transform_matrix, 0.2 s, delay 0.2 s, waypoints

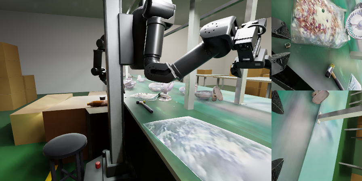R 378 -437 210, 75 32 -58, 39 -92 0, 92. L -93 272 40, 59 -59 -55, -70 -71 0, 29. Camera -282 -860 264, 26 95 -18, 96 -26 -1
right matrix: 0.532 0.391 0.751 0.378 0.229 -0.921 0.317 -0.437 0.815 0.003 -0.579 0.210; gripper: 0.092
left matrix: 0.388 -0.705 0.594 -0.093 -0.385 -0.709 -0.590 0.272 0.837 0.000 -0.547 0.040; gripper: 0.029

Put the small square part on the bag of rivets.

left matrix: 0.390 -0.706 0.591 -0.090 -0.386 -0.708 -0.591 0.268 0.836 0.002 -0.548 0.035; gripper: 0.030
